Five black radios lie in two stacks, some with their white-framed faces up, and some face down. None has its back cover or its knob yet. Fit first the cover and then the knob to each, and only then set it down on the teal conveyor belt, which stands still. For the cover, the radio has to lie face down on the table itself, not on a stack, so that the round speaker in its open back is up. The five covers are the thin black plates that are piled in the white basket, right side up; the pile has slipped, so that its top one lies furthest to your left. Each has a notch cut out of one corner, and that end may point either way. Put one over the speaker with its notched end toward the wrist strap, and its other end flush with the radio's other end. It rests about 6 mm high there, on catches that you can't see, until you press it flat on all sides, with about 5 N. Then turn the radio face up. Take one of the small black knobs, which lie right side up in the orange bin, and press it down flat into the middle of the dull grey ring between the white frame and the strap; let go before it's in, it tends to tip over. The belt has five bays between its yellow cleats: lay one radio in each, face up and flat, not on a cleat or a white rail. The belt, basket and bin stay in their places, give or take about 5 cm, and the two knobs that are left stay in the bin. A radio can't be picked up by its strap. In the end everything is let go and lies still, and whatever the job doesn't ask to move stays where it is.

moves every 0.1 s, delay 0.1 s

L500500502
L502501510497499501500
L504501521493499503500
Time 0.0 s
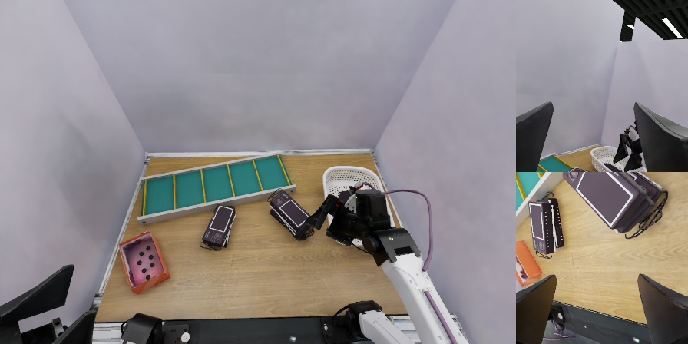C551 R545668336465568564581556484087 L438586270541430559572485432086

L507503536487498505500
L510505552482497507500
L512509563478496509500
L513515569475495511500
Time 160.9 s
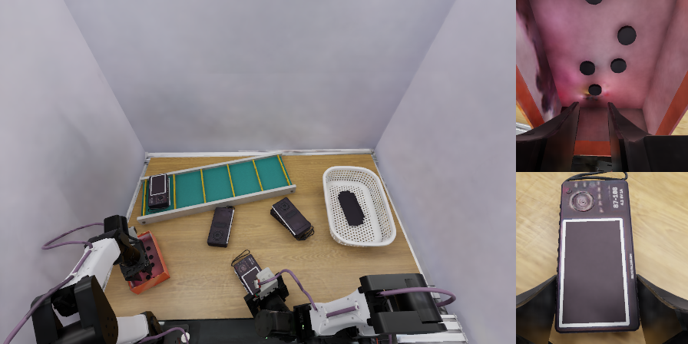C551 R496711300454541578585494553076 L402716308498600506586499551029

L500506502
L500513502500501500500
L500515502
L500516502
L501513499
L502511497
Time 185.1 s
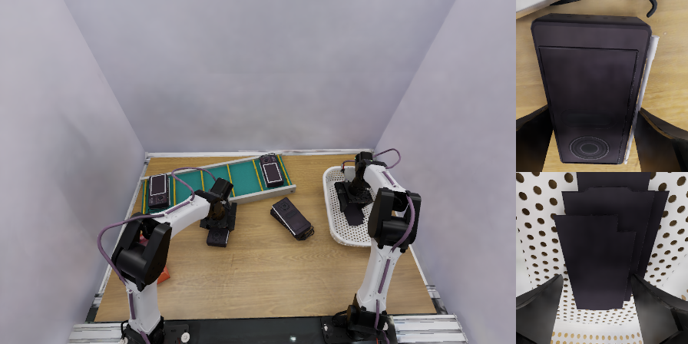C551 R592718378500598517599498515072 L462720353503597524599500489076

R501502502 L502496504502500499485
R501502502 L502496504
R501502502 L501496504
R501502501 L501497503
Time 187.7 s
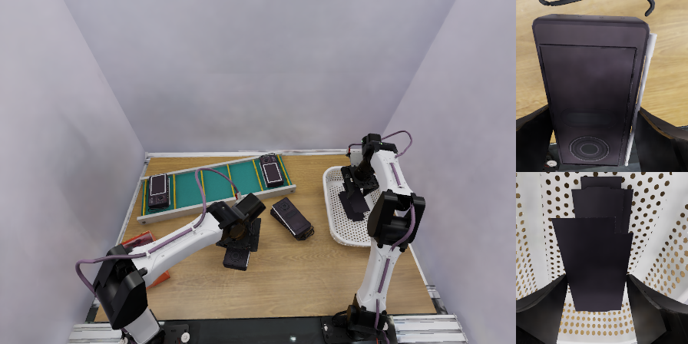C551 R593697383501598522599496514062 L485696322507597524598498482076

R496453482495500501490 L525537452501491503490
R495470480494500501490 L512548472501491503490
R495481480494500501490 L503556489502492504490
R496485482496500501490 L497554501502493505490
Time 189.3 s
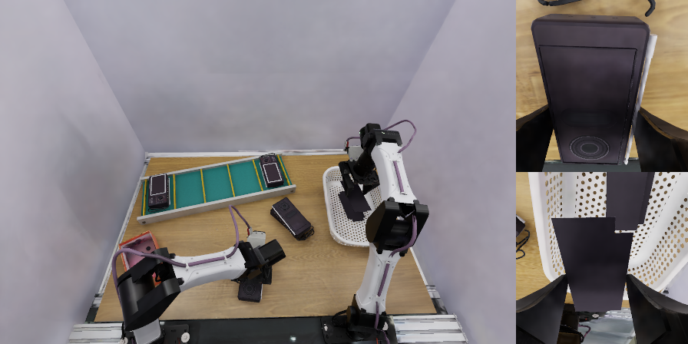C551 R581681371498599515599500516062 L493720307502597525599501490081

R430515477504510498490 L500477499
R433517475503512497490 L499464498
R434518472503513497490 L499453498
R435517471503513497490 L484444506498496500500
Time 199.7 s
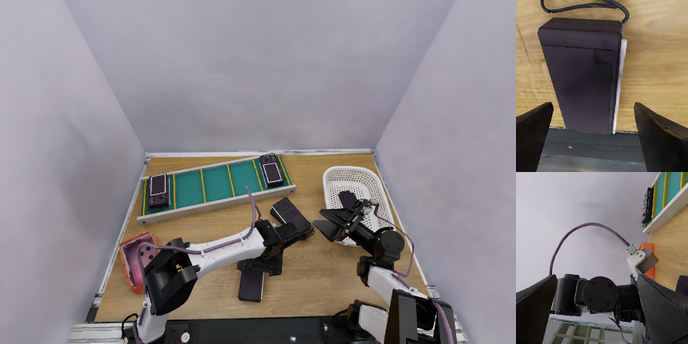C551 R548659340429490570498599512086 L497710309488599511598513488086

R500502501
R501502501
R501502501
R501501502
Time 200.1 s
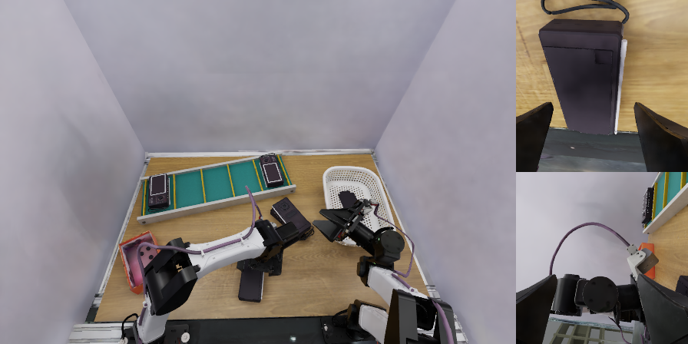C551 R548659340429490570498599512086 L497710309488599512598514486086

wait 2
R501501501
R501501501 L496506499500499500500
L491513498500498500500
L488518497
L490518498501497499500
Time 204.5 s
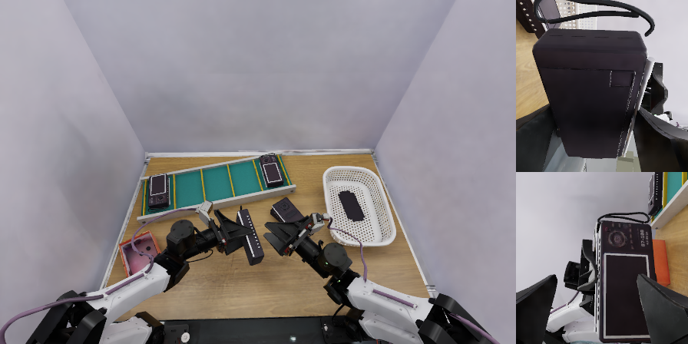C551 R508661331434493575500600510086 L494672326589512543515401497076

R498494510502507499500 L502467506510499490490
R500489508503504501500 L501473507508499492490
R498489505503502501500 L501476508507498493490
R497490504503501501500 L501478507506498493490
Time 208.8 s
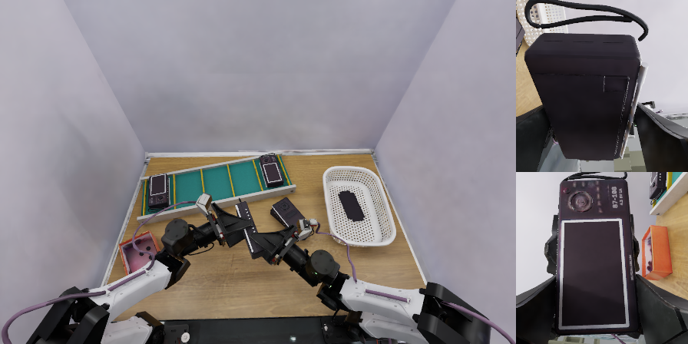C551 R498661323429494570503599511076 L495662327590498543504401487086

R502496500 L500503499
R502496501 L500503499
R502496501 L500503499
R502496501 L484503493
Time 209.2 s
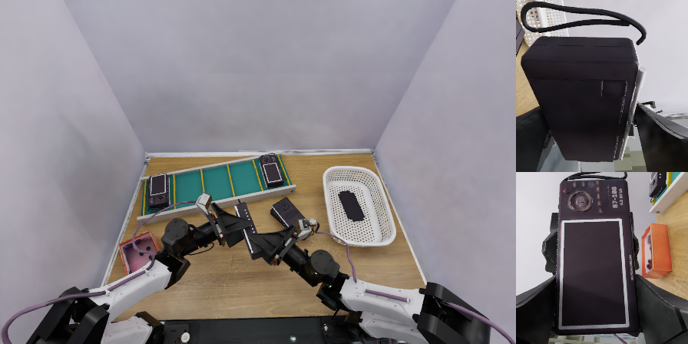C551 R498661323428494569503599511076 L495662327590498543504401487086

R502496501 L467503488
R502496501 L443508483501497507500
R502500501 L428515478502497514500
R501508500505498491490 L430528484504495530500
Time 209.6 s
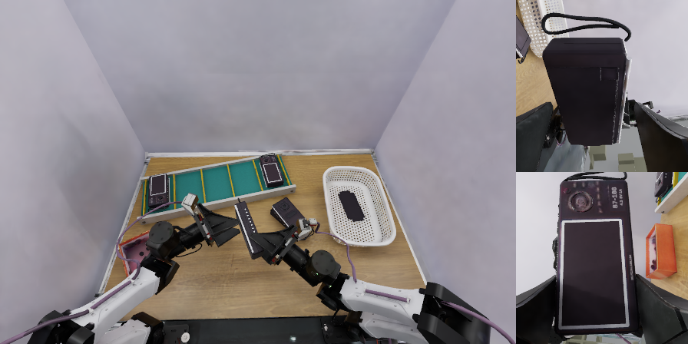C551 R498659323428492569500599512076 L483658327587496549506402481086

R500513498510494482490 L437546490502493543500
R500520496518489470490 L444562495497494553500
R497523492525483461490 L442565495496495557500
R494524488530477456490 L436570491493500560460
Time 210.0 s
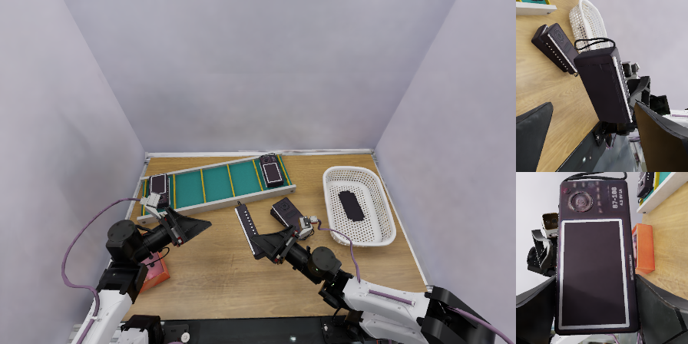C551 R499664324426500567516597519076 L461659328576516563543415469086

R492523486533472454490 L431570487491504562460
R494526484535467456490 L430566481487512562460
R497530482536464457490 L429562476484518561480
R500534481536460461490 L429558469481527557485
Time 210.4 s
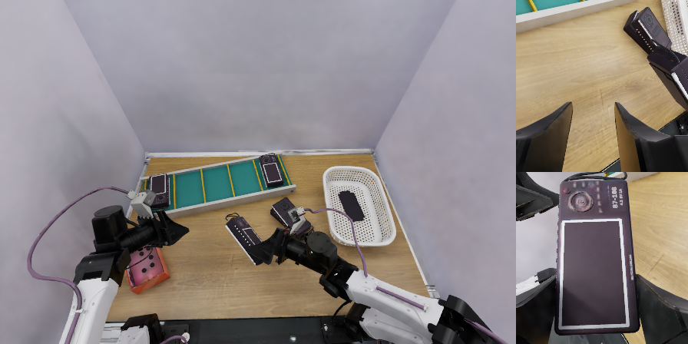C551 R496671321415517551544575550076 L439671330552555565584454471039

R501537481536457464490 L429554464478533553495
R504540481536453470490 L432548461475541546500
R505539481537449475490 L435543459472546540500
R506538480536446484490 L444538460471545532500
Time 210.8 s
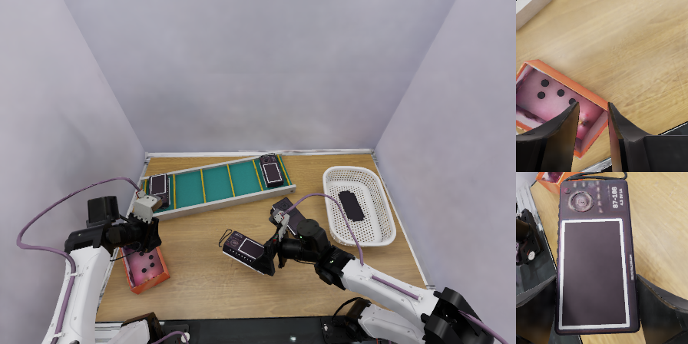C551 R496682315410535526540538583076 L416684326528586543588495453029

R505536478534444491490 L452532460472543526500
R504539479528450497490 L467524464476535518500
R502542480522457500490 L476517469479528512500
R499537483514470503490 L488511476484517506500
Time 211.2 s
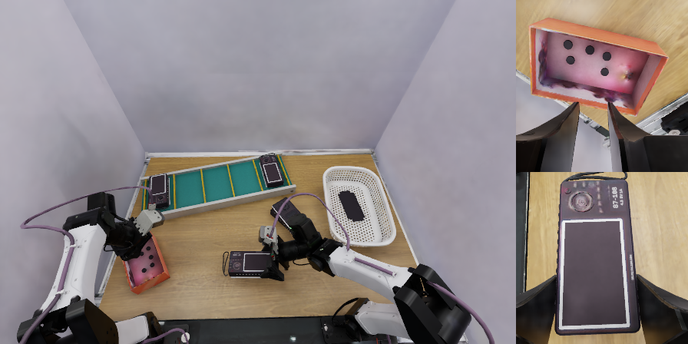C551 R498697310411545498502508600076 L400691320513598517565505424029

R498532485507479504490 L496508480487510502500
R498524487503486505490 L502519482490504499500
R498519488500490506490 L504531483490502497500
R498510488499492505490 L506545483491500496500
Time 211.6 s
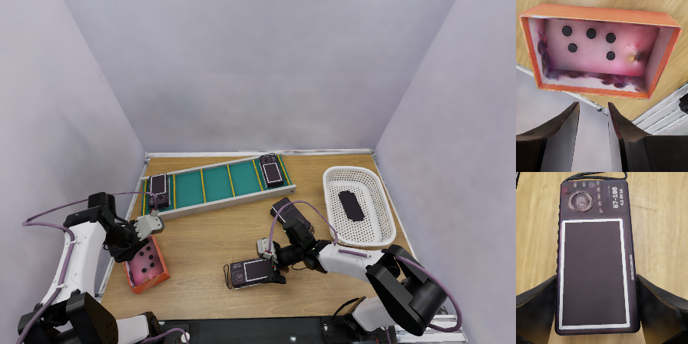C551 R499709309413547489487498599076 L396692319507599512555506417029

R498504488497492505490 L506555483491500495500
R498499488497493505490 L506557486492499496500
R499499487496493504490 L505556489493499496500
R500500486495493503490 L505547491494499497500
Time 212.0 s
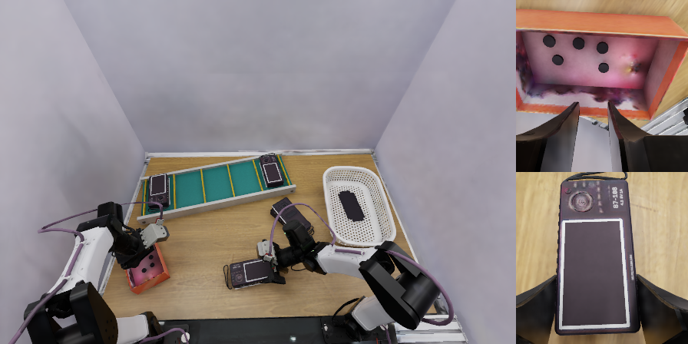C551 R498710309412546490486495599076 L396705317508599508554502416029

R501501485494493502490 L505540490495499497500
R501502485494494502490 L505527490495499497500
R502502487494495501490 L506520487494499496500
R502501490495496501490 L507515485493499496500
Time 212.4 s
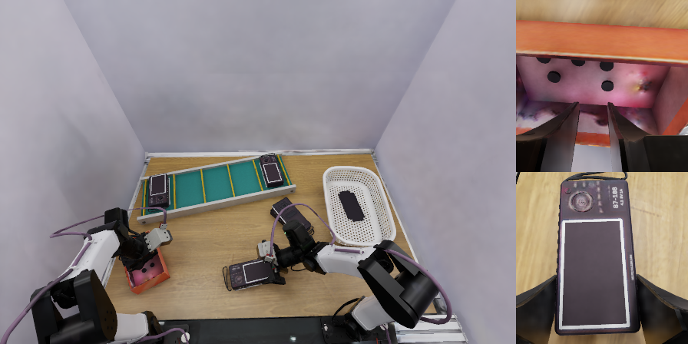C551 R498710308411544486482495598076 L396713318507599510554504416029

R502501493496498500490 L509514482492499496500
R501501496 L509514480491498495500
L510514479491498495500
L509513481491499495500
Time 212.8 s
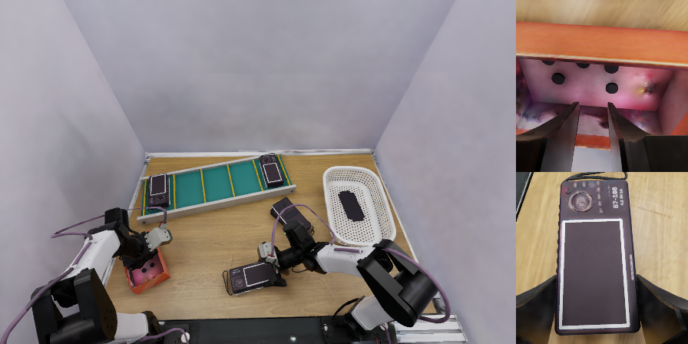C551 R499710306411542482480499598076 L395714318507599510554505416029

L507508485494499496500
L505503491496499497500
L504500494498499498500
L503499497
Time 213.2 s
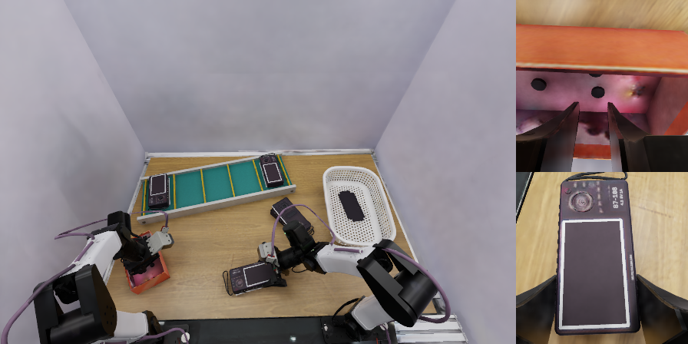C551 R499710306411543482480499598076 L397716315509599505554499416029

L503499499
L502499500
hold
hold
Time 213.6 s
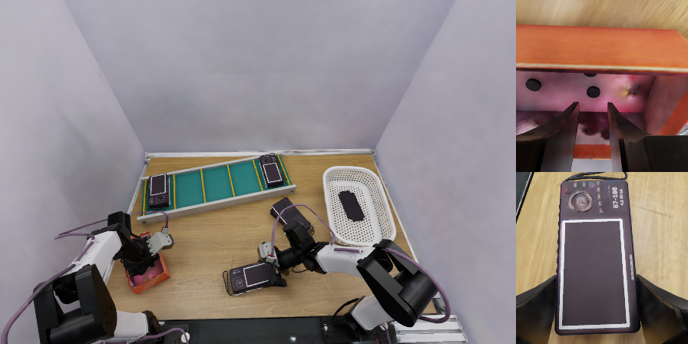C551 R499710306411543482480499598076 L397716314510599504554497416029

hold
hold
hold
R500504501 L499501501
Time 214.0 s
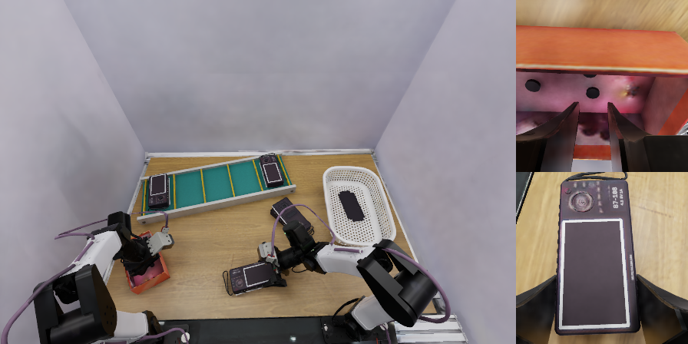C551 R499710306411543482480499598076 L397716314511599504555497416029

R500508500501500501490 L499502501
R500508500 L499504501
R499505500 L499505502
R499500501501500502514 L498505502
R499500501501500501511 L498506503
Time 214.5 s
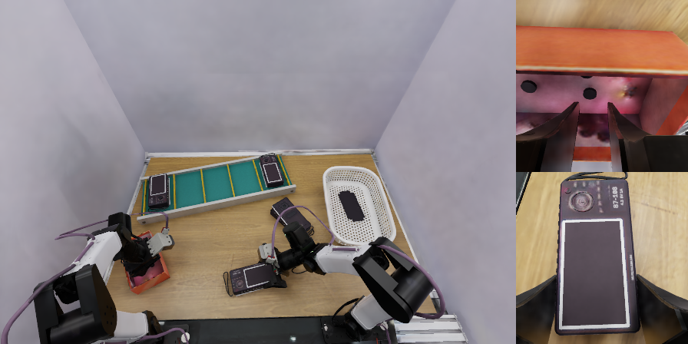C551 R499712305411542482480499598076 L398717313511599503555496416029

R500488501501500501510 L497506504
R501479500 L497507505
R502465500 L497509505
R501453501 L497512505
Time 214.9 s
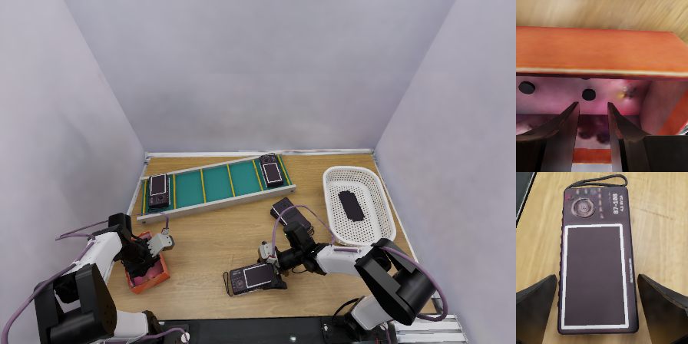C551 R499709305410540482479498598086 L398718313511599503555496417029

R505441509498505496500 L497510504
R512438513493509491500 L497507505
R526456534486521482500 L497504506
R540477553481532473500 L497503506
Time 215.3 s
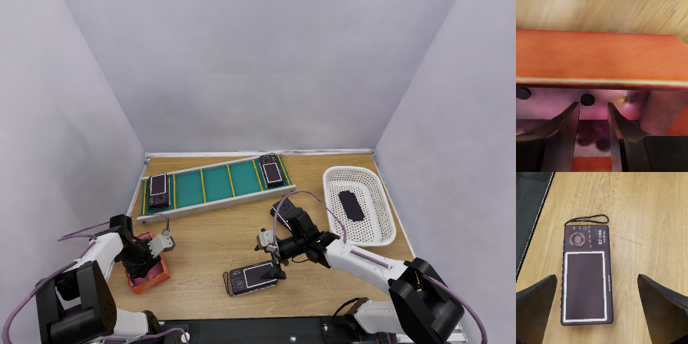C551 R497688310409538485482494598086 L398720313511599502555496417029

R553503566475541466500 L498503505
R559519568472545462500 L498503505
R563524566471546462500 L498505504
R567520564473546462500 L498506503
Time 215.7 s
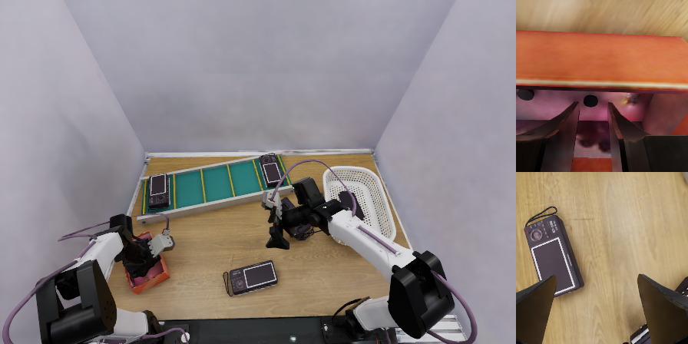C551 R505681334418556508517511598086 L397720314511599503555497417029

R570516562475547463500 L499505501
R574514561477547463500 L499503500
R566522546479543466500 L499502500
R558529532480538468500 L499502500
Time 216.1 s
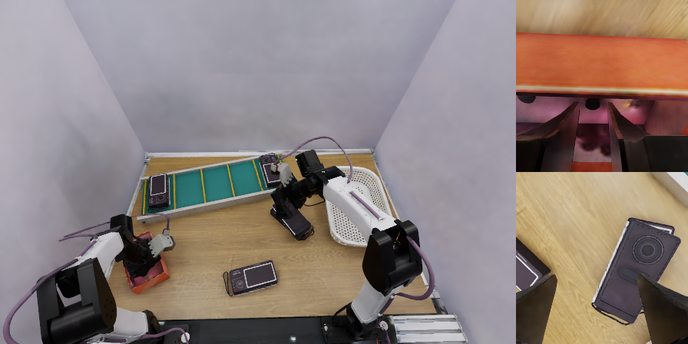C551 R518684360443579524559519578086 L397721314511599503555497417029

R539533508484526476500 L499502500
R525531495489516482500 L499502500
R518520490494509487500 L499502500
R515513491497506490500 L499502500
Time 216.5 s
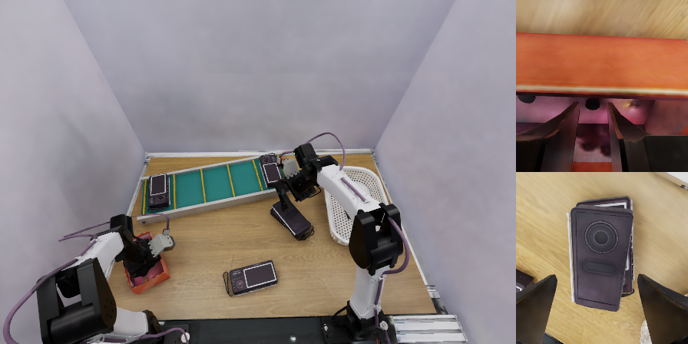C551 R526693367463590523579517560086 L397721314511599503555497417029

R514507495498504491500 L500502500
R512504497499503492500 L500502500
R512503497500502492500 L500502500
R511503497500502493500 L499502500
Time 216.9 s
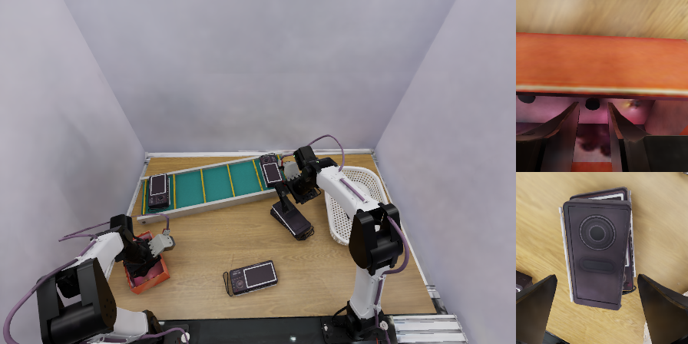C551 R527695367466591523581516557086 L397721314511599503555497417029

R510502497500501493500 L499502500
R508502496499501495500 L499502500
R505501496499500496500 L499502500
R502500495 L500502500
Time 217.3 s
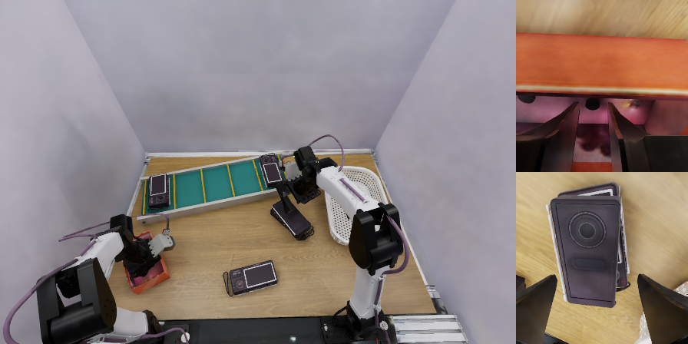C551 R530696367471593524582512556086 L397721314511599503555497417029

R501499496 L499502500
R500499498 L499502500
L499502500
L500502500
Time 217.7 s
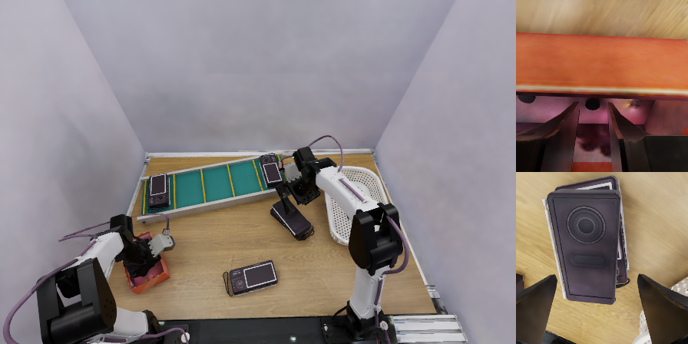C551 R530696366473594522582511556086 L397721314511599503555497417029

L500502500
L499502500
L499502500
L500502500
L500502500
L500502500
L499502500
L499502500
L500502500500500500472
L499502500500500500472
L501502499499501500482
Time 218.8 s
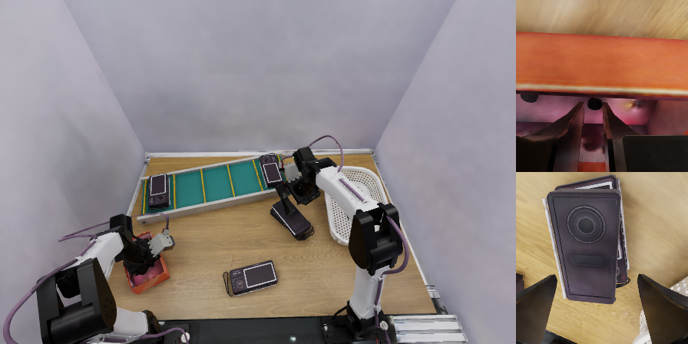C551 R530696366473594522582511556086 L397721315511599504556498417016

L501502498499501500487
L501502498499501500487
L501502498499501500487
L501502498
L501502498
L501483498
L501465498
L502437498
L502410502
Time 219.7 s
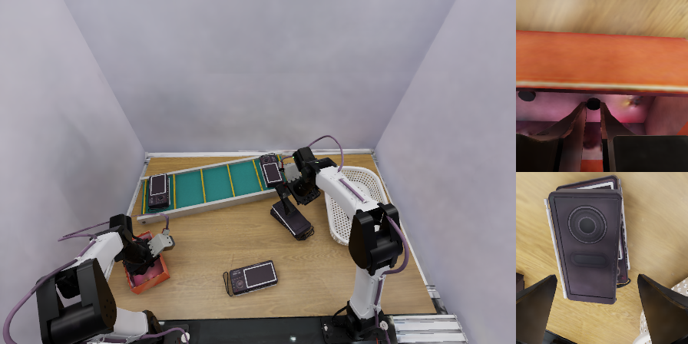C551 R530696366472593522582511556086 L397719314511599503556496417014

L526413501501499502490
L553431491497498502490
L581463479492496501490
L588479476490492502490
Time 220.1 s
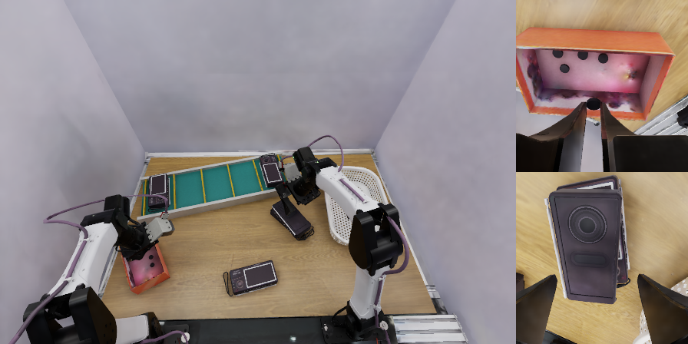C551 R530696366472593522582511556086 L405698319510599508552502414014

L584485479494486504490
L581487482498483505490
L580487484501481504490
L580488487503480503490
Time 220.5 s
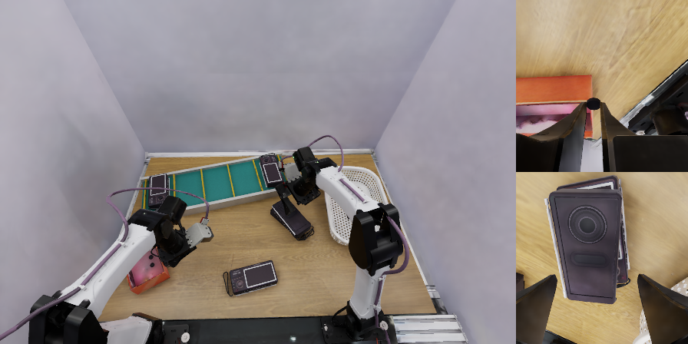C551 R530696366472593522582511556086 L435696311508600498549494413014

L583488490505480501490
L585487491508480499490
L586488489509481497490
L586489488509481495490
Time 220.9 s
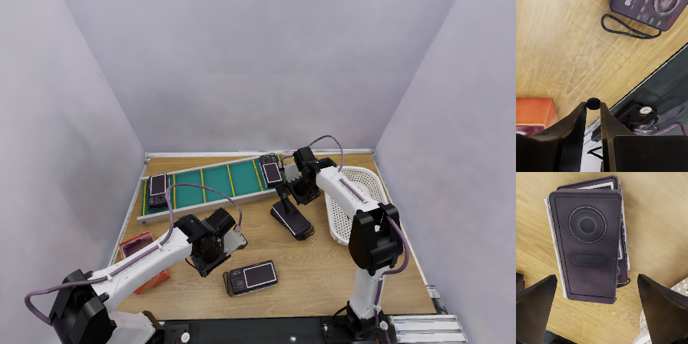C551 R530696366472593522582511556086 L460697304504600496556495417014

L568503493508483495490
L551518498508485495490
L529522504507488496490
L516522508507491496490
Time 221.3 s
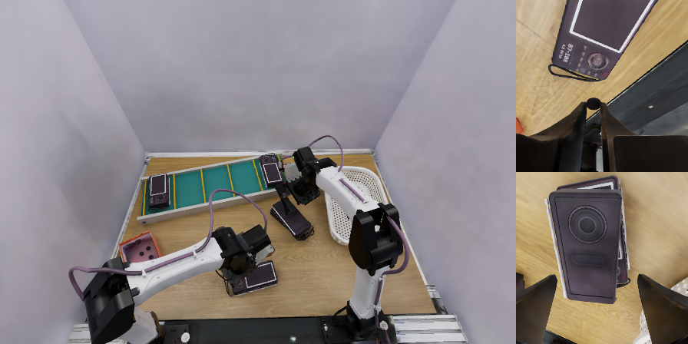C551 R530696366472593522582511556086 L480702299506600499563496422014

L510511508507494497490
L509501508507496497490
L509494508506497497490
L507493507506498498490
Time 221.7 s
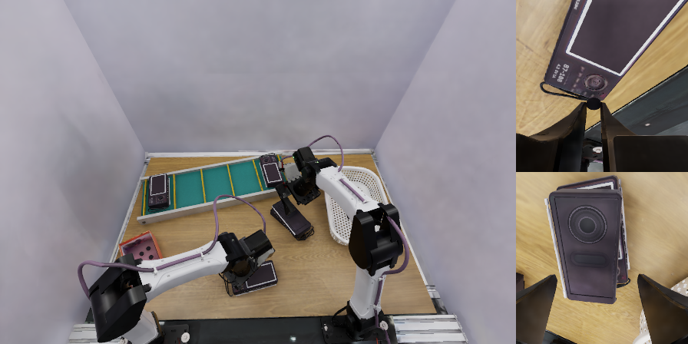C551 R530696366472593522582511556086 L481708299507600501567496426014

L505493506505498499490
L504493505505498499490
L504493504504498499490
L504493504503499499490
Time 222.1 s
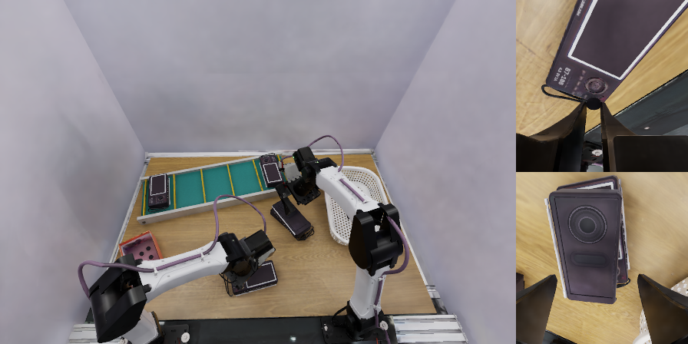C551 R530696366472593522582511556086 L482708300507600503568498426014

L504493504
L504493503
L504493503
L503495501
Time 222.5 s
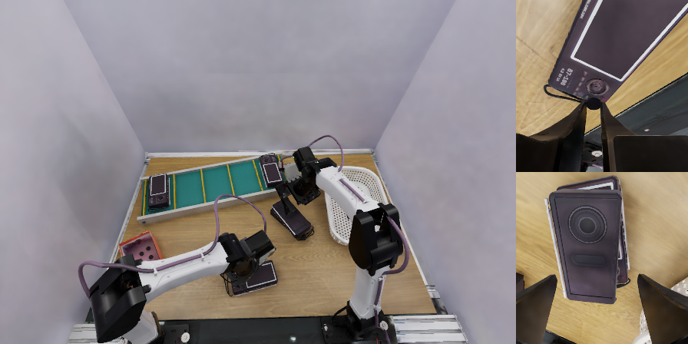C551 R530696366472593522582511556086 L482708300507600505568499427014

L501496500
L499498499
L499498499
L499498499
L499498499
L499499499
hold
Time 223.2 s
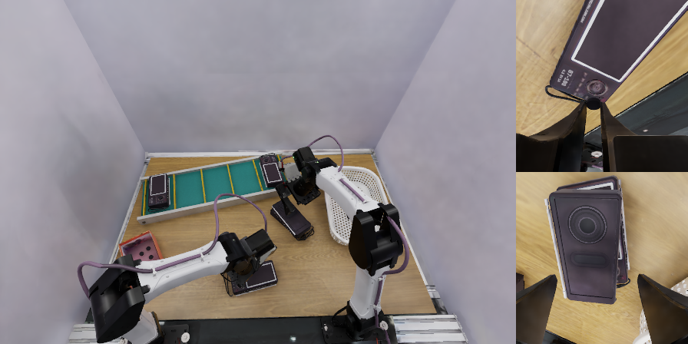C551 R530696366472593522582511556086 L483707301508600506568499427014

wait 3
L501506500
L502512500
L501512500
L501512500
L500512500
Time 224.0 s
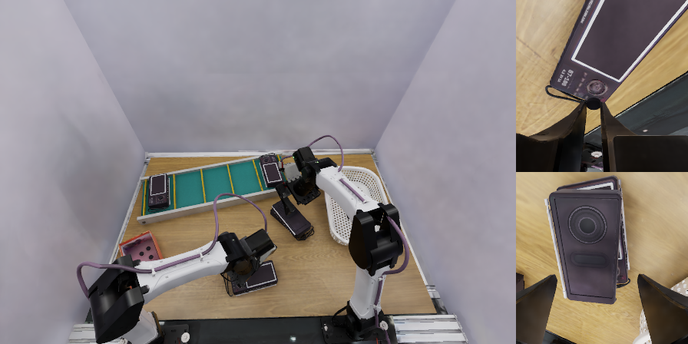C551 R530696366472593522582511556086 L483707301509599506568499427014

L499512499
L499515499
L499518498
L498519498
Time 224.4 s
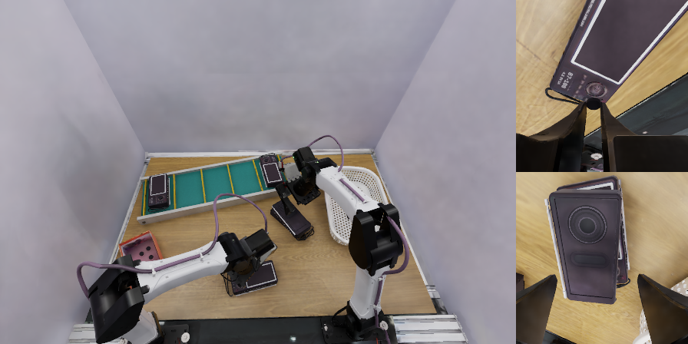C551 R530696366472593522582511556086 L484707301509599507568498427014

L498519498
L496521497498500503490
L494522496497500504490
L491524494496500506490
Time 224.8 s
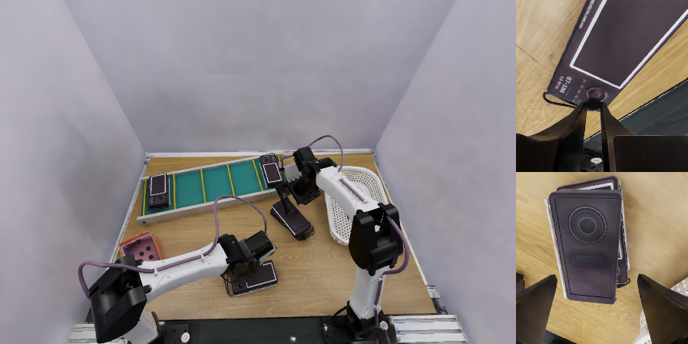C551 R530696366472593522582511556086 L483709301509599507568498427014

L489525493496500507490
L486526491495500508490
L482528489494500510490
L482525490494500510490
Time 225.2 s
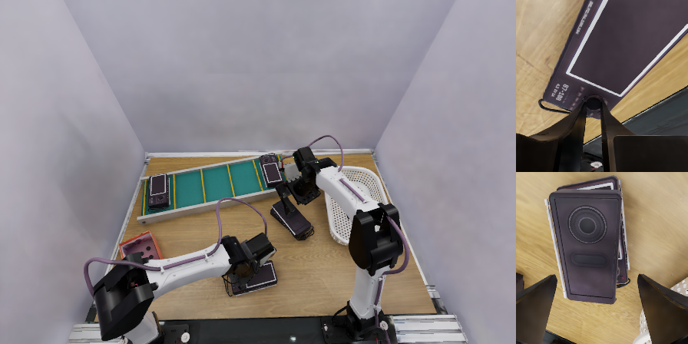C551 R530696366472593522582511556086 L483712301508600506568499427014

L483523490495500509490
L488516493496500506490
L493509496498500504490
L497504498499500502490
L501498501500500500490
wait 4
L501499500500500500527
L501499500500500500527
L500499500500500500525
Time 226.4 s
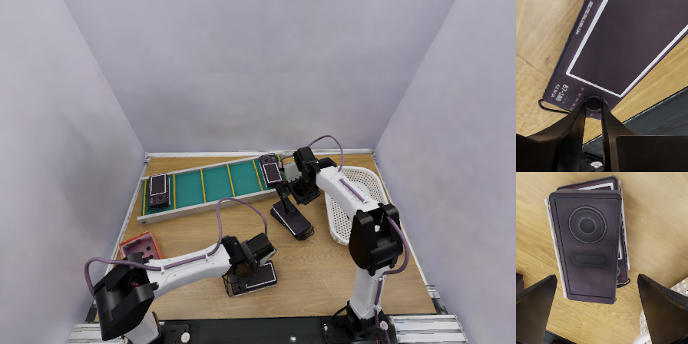C551 R530696366472593522582511556086 L483712301508600506568499427027

hold
hold
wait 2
L500488500
L500476500
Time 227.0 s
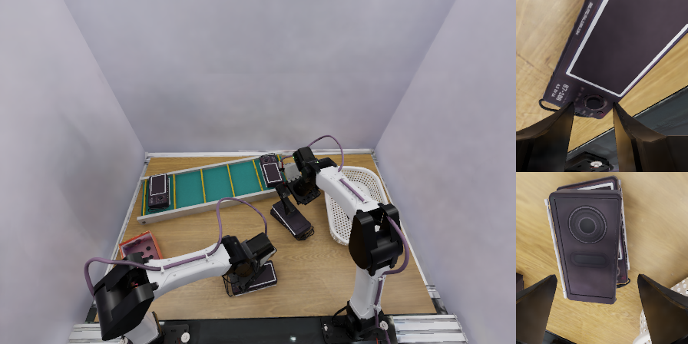C551 R530696366472593522582511556086 L483712301508600505568499427040

L502464504500504492500
L502457507500507485500
L501467512502515473540
L503479517504522463540
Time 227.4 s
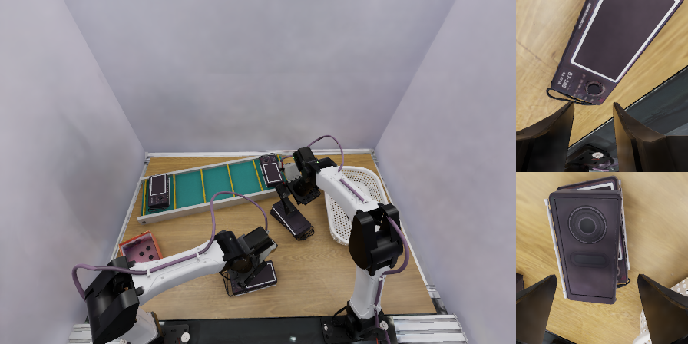C551 R530696366472593522582511556086 L484703302516599506566494425046

L506494518510528458534
L512501517516533456508
L522506512520531460505
L527509509522528463500
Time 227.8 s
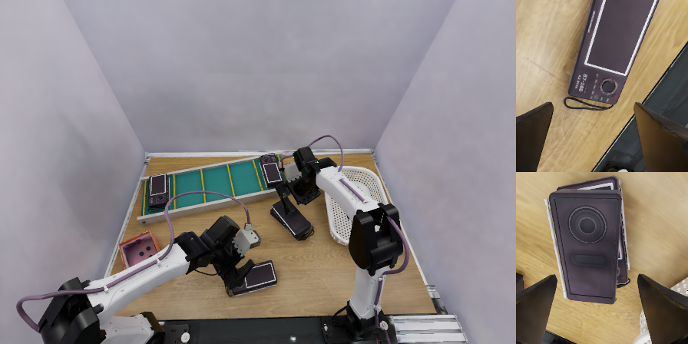C551 R530696366472593522582511556086 L480702307548587506548479415086

L527510503518521472500
L523510500513515480500
L519501503510509486500
L515497504508506490500
